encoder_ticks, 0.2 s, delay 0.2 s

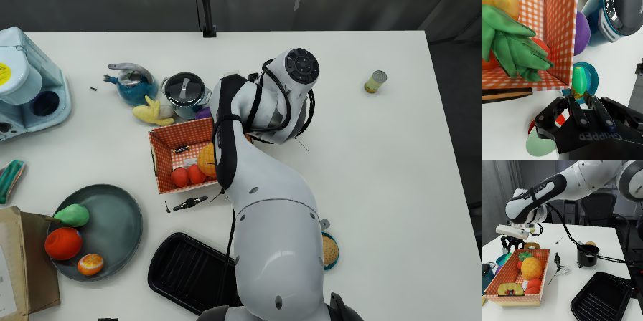R joints -4 64 -7 -58 28 136 57, 844 -76 43, 31 20 -93, 93 14 34, 29. Camera 450 0 782, 29 -3 -96, -11 -99 0
2006,2776,1964,1393,2370,3590,2692,29

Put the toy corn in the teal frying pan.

1999,2805,1973,1430,2377,3610,2682,41
